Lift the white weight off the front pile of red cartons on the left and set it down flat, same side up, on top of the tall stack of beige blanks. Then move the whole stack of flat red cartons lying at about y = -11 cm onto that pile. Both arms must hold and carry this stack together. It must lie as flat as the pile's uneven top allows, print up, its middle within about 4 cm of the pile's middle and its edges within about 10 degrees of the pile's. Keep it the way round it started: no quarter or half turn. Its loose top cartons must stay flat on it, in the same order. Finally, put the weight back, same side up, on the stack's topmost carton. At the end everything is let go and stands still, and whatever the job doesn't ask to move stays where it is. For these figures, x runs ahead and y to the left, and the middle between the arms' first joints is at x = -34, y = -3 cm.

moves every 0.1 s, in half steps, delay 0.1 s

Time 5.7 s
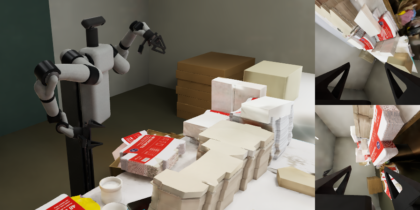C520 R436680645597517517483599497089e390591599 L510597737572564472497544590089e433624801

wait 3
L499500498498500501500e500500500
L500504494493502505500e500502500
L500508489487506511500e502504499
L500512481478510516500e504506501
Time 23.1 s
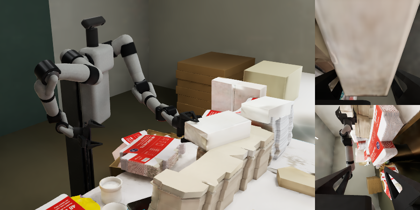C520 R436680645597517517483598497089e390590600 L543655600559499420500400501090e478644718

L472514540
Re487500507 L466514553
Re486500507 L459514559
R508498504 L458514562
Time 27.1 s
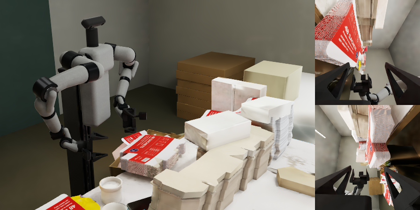C520 R440695644598506518494600498089e386610602 L468685686541500409500400500090e454626795

R510536505502500493500 L492558507
R511536502502502493500 L495562504
R510526505 L494544494
R504520505 L500536494
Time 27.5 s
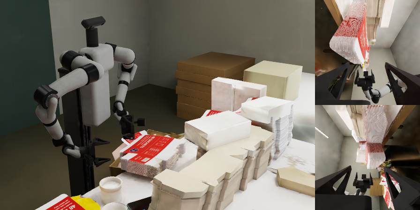C520 R442702645598502518499600499089e385618603 L466697689540501409500400499090e452631794

R504518501 L502530493
R504516499e483516506 L502524493
R504512499e483514506 L502518493
R493508509 L502512495
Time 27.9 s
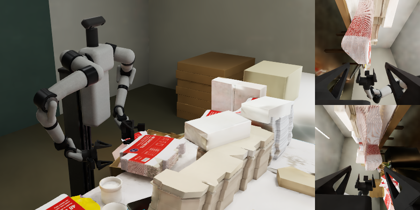C520 R446705644599499516501600499089e384622605 L467704688540501409500400499090e450636792

R488510508 L501510497
R496506506502498499500 L501512497
R497508503 L501512497
R499508504 L501510497
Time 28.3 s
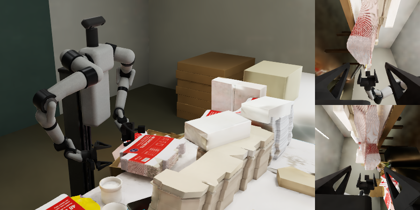C520 R444707645599501517499600500089e383623605 L467706688540501409500400499090e450638791

R501504504 L501506497
hold
hold
hold
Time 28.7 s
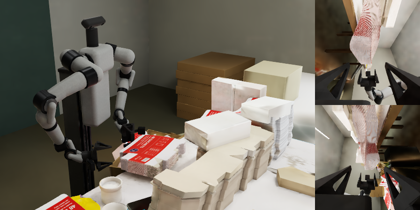C520 R444707645599500517500600500089e383623606 L467708688541501409500400499090e449639790

hold
hold
hold
hold
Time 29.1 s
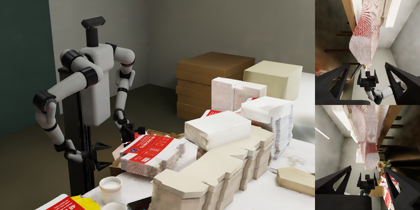C520 R444707646599500517500600500089e383624606 L467707688540500409499400500090e449639790

R509500501 L504500501500496500500
R518500502 L511500500500492500500
R534498505 L520498497500484500500
R545498507 L529496492499480498500
R555494506 L528496477500486500500
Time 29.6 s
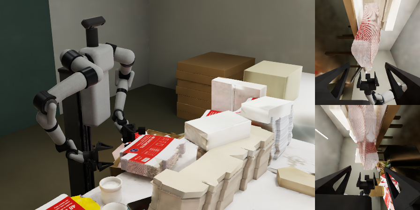C520 R448709647598502517498600500089e384625606 L470708688549500413499400500090e448641789

R558492507 L526496465500494500500
R554492508 L528494460
R554492508e496516506 L530496458
R551492507e494516506 L533498461
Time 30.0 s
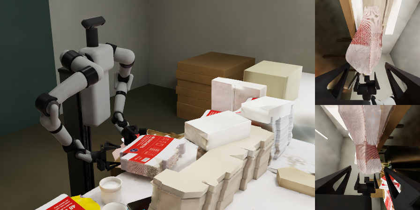C520 R459708648598500517500600499089e385628607 L475708680552500414500400500090e447645785

R542496511 L528496460
R521502518 L521496469
R522496509 L516496479
R512496504499500498460 L507500491502500499460
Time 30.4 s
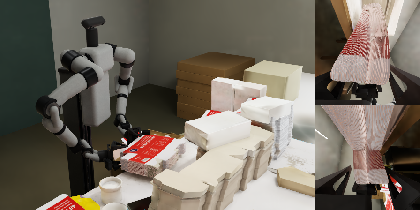C520 R464708649599501517499600500089e384630608 L478707674552500414500400500090e447648782

R507494502499500498460 L505500496502500499460
R504496499500500500460 L504498501501500497460
R504496499500500500460 L504494499499500498460
R503494497499500498460 L504494499499500498460
